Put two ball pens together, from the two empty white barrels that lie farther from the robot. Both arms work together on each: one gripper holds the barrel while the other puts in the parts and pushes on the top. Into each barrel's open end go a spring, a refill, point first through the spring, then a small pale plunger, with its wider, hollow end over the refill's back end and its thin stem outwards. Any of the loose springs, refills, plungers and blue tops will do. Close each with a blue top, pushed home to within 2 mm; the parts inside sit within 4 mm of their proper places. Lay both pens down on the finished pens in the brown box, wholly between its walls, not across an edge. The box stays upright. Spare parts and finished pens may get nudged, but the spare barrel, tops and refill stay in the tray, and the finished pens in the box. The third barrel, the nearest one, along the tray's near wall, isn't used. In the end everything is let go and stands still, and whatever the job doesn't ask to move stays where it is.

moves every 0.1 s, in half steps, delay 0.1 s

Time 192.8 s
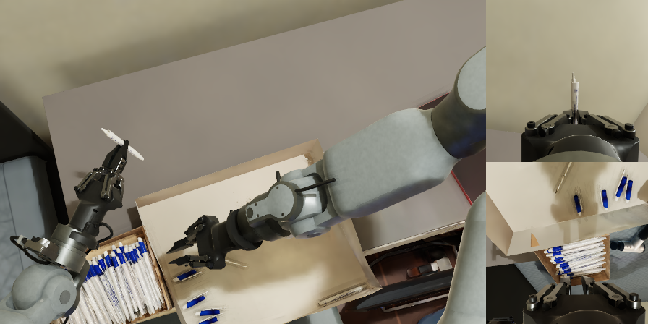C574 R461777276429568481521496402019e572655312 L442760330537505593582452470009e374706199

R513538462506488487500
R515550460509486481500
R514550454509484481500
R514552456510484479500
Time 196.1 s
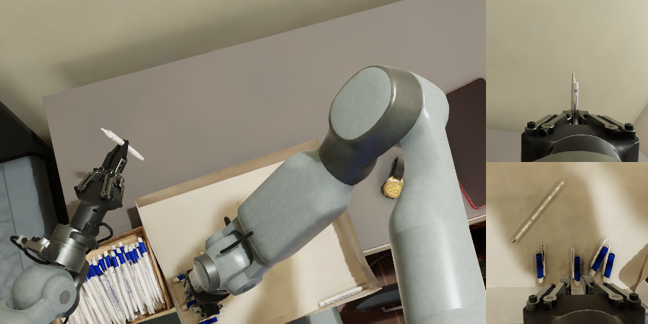C574 R467814261469594483544499410019e542677314 L442760330537505593582452470009e374706199

R500510498
R500508498500500500481
R502504498500500498481e508512499
R502502498500500498490e508510499
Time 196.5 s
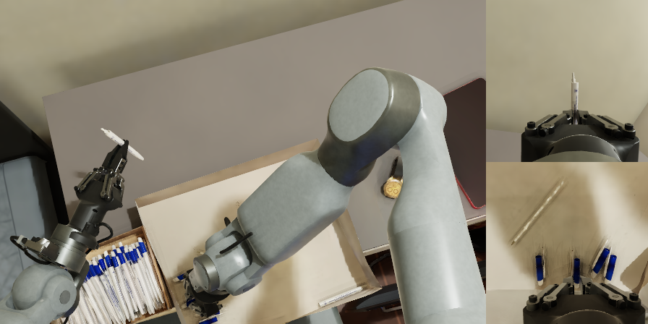C574 R466815261469594484544499410011e542678314 L442760330537505593582452470009e374706199

R500502498500500500490
R502502500500500500490
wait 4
R503470505500502502490
R503440509
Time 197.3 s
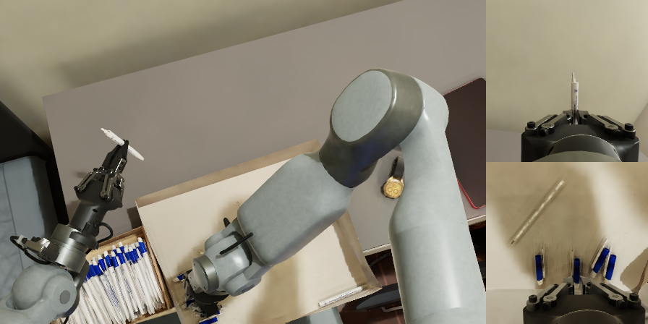C574 R467813261469594483544498410011e546677314 L442760330537505593582452470009e374706199

R498410526499510516490
R495394542498516526490
R506396558497522528490e620434496
R503398567497522530490
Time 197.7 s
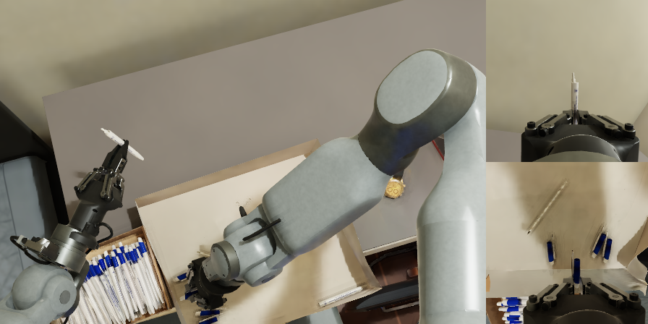C574 R466795267454588485535502406011e561668314 L442760330537505593582452470009e374706199

R504404572497522528490
R499406577497522528490
R492408580497522530490
R490412583497522530490
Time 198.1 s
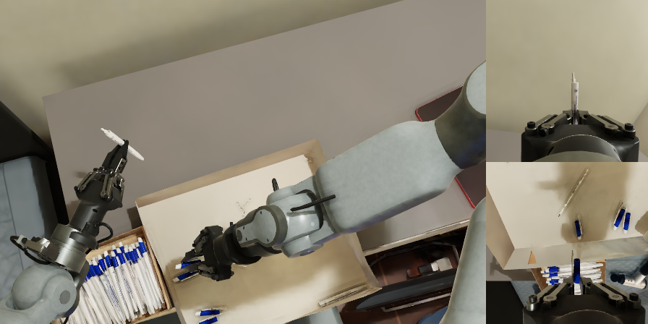C574 R465776281435576490521505402011e582660309 L442760330537505593582452470009e374706199

R485416585497522528490
R479416586497522528490
R471418588497522530490
R469422588497522530490
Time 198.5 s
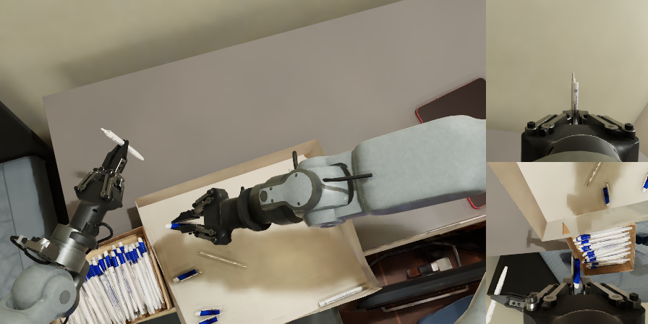C574 R461760297420561499505504400011e595659303 L442760330537505593582452470009e374706199

R463428587497522530490
R457432584497520530490
R457448572498518524490
R460458558497516520490
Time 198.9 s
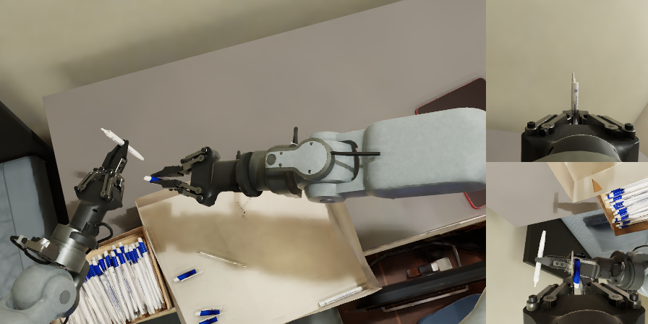C574 R453747314411544510489501401011e598661302 L442760330537505593582452470009e374706199

R457462547497512520490
R473476528500506512490
R469482527500506510490
R455474539497510516490
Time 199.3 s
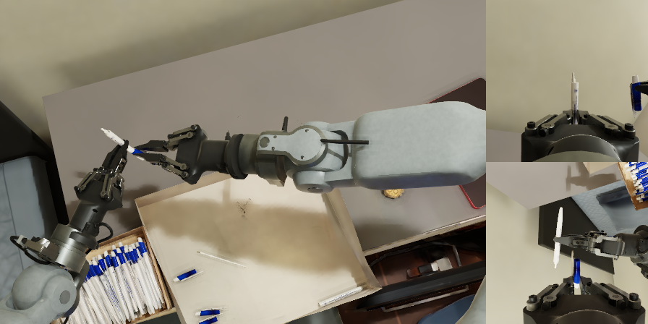C574 R447742321407534516482498402011e594664304 L442760330537505593582452470009e374706199

R445470547497512520490
R465484524498508512490
R466492519498506510490
R460490521500508512490
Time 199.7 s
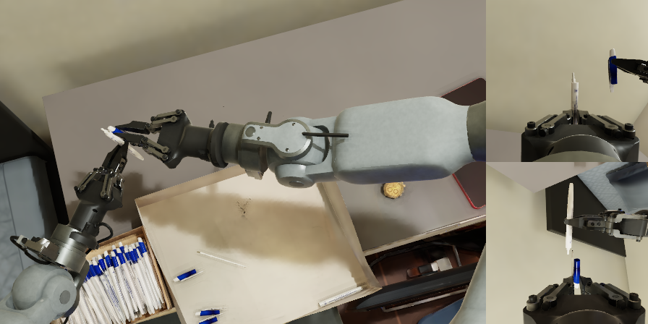C574 R439738329406525522476494403011e588668307 L442760330537505593582452470009e374706199

R457494523500508512490
R465496514498504510490
R476496510499504508490
R481498507
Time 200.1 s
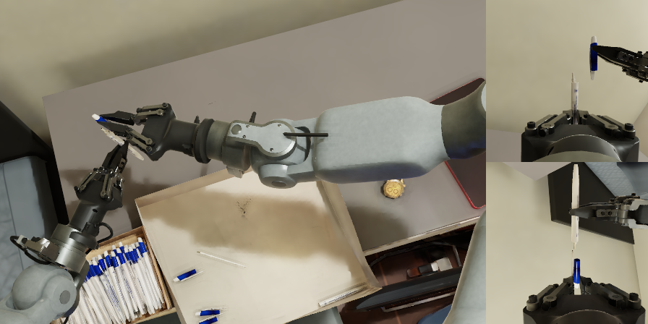C574 R433737333406519527471492405011e583672309 L442760330537505593582452470009e374706199

R481504505
R483504505499502504490e492526501
R483502503e494530499
R486506502
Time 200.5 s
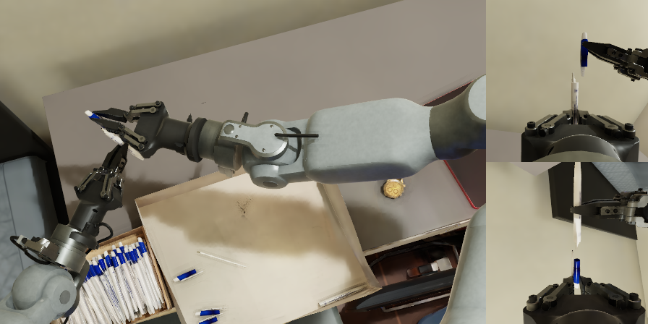C574 R430739334406518528471491405011e581676309 L442760330537505593582452470009e374706199

R485504505499502504490
R485502504
R492500501
R496494499
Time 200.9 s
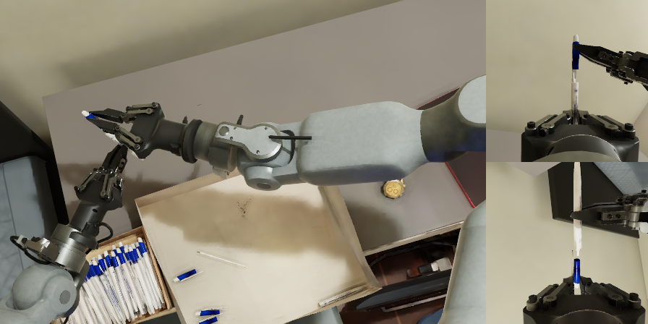C574 R428740335406517528470490405011e579678309 L442760330537505593582452470009e374706199

R496492499
R496492499
R496494499
R498494500
R498496500
hold
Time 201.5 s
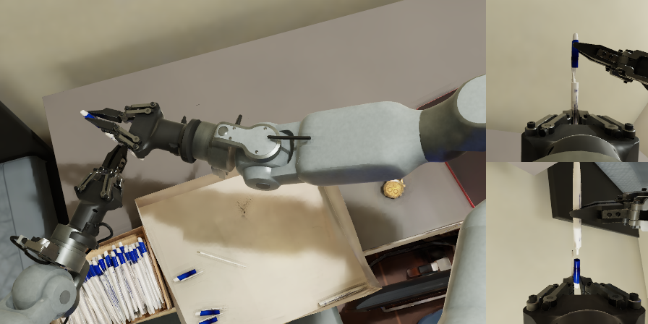C574 R428740335405516528470490405011e579679309 L442760330537505593582452470009e374706199

hold
R498502500
R498506500
R500508500
R502512498
R502508500e507516495
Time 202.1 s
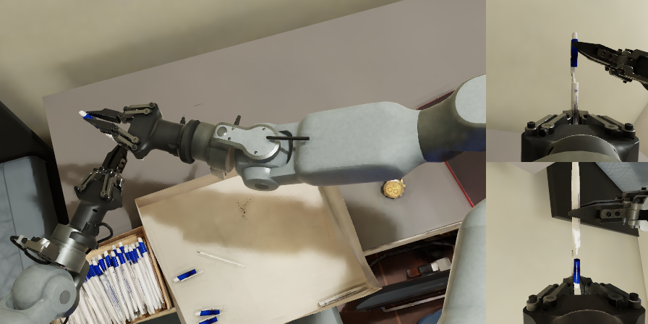C574 R428740334405516528470490405011e579679309 L442760330537505593582452470009e374706199

R502508500e507514495
R504504503
R504506503
R504504503
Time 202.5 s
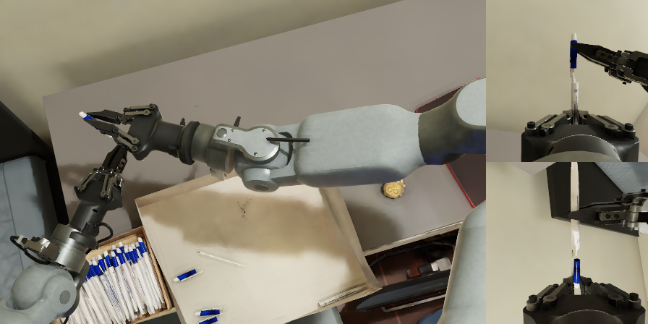C574 R428740334405516528470490405011e579681309 L442760330537505593582452470009e374706199

R504504501
R502504500
hold
hold
hold
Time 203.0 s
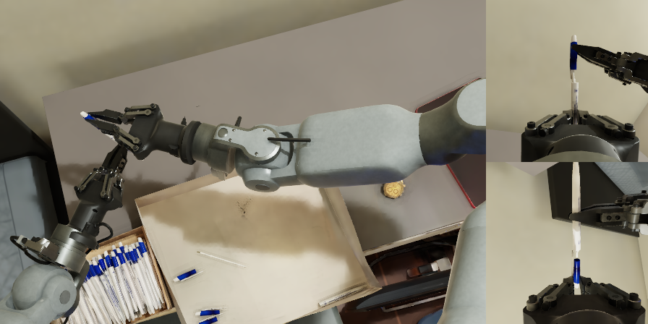C574 R428741334405516528470490405011e579681309 L442760330537505593582452470009e374706199

hold
R500502500
R500504498
R502506498
R502506498
R504506499
R504506499e510518492
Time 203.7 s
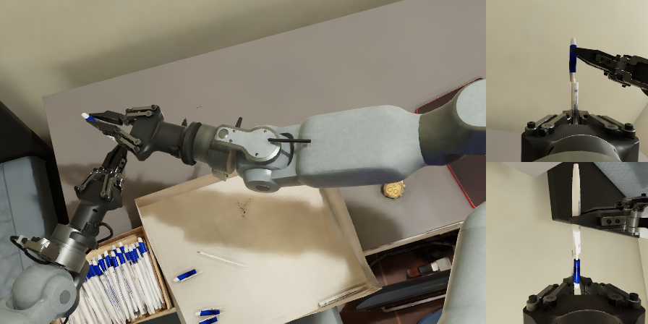C574 R428742334405516528470490405011e580682309 L442760330537505593582452470009e374706199

R507506497e514518490
R511506498
R509506497
R507504497
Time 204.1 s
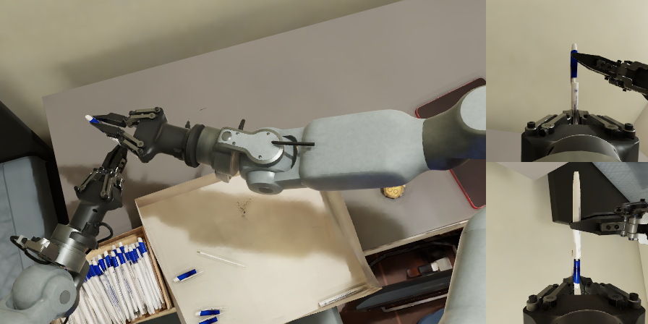C574 R430744334406516529470490405011e581684308 L442760330537505593582452470009e374706199

R503502496
hold
hold
hold
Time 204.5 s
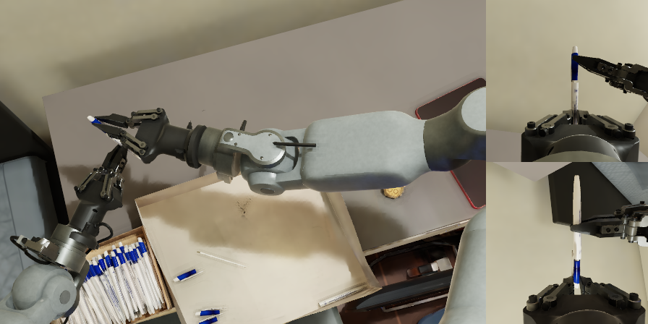C574 R430744334406516529470490405011e582684307 L442760330537505593582452470009e374706199

R500500498
R502502498
R502504498
R502504498
R502504500
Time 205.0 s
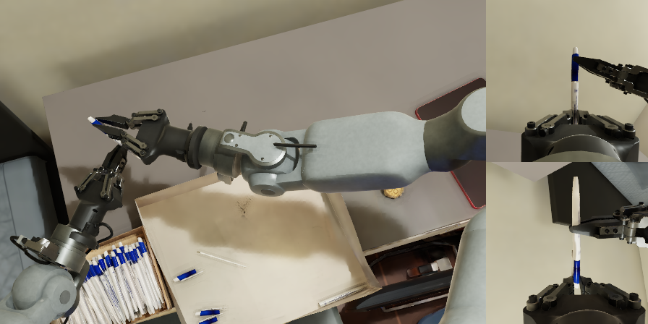C574 R430744333405516528470490405011e582684307 L442760330537505593582452470009e374706199

R502504498e509514493
R504506499e510516492
R504508499
R502506500
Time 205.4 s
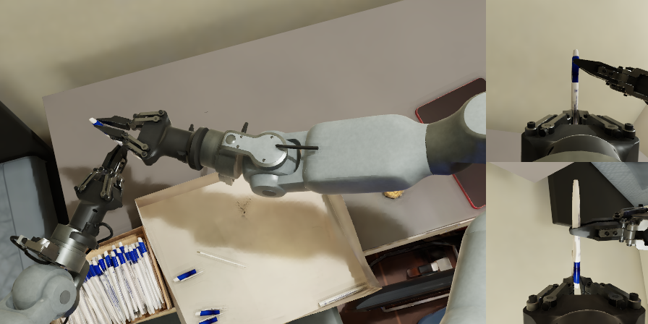C574 R431745333405516528470490405011e583686306 L442760330537505593582452470009e374706199

hold
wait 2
R502504498
R504508499
R507512497
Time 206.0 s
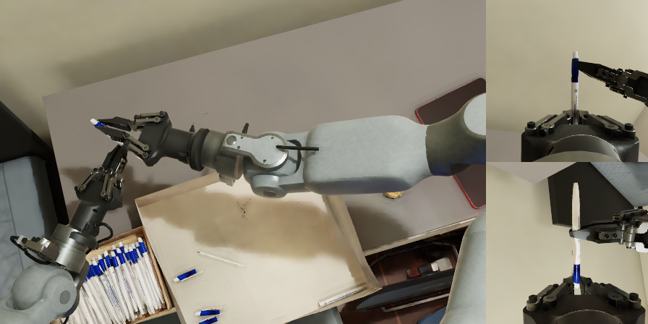C574 R431746333405516528470490405011e583687306 L442761330537505593582452470009e374706199

R509516497
R509518495
R509520495e510518492
R507516497e510516492
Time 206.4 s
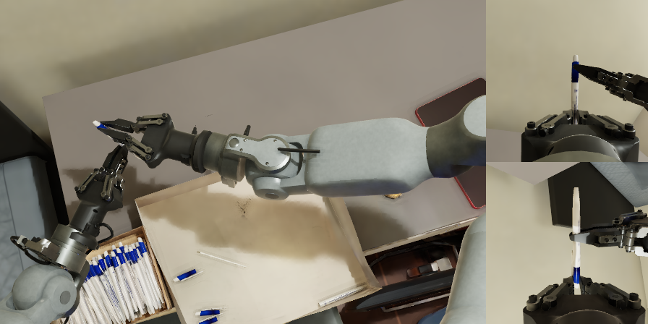C574 R432747332405515528470491405011e584688306 L442761329537505593582452470009e374706199

R506514499
R504512499 L498496502
R504512499 L498496502
R504512499 L498496502
R504512499 L498498502
R504510499
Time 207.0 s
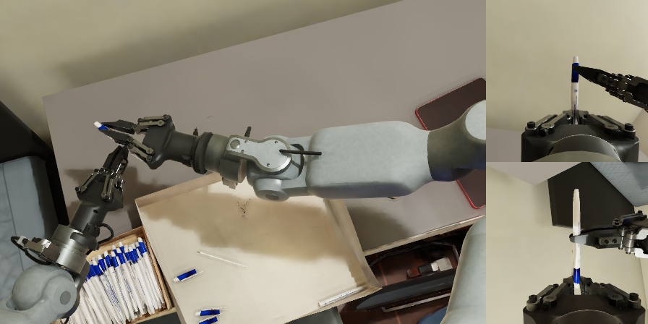C574 R432748332405515528470490405011e584689305 L442761329537505593582452470009e374706199

R502504500
R502504500
R502504500
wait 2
R500498502
R498496502
R498496502500500500514
R498496502500500500512
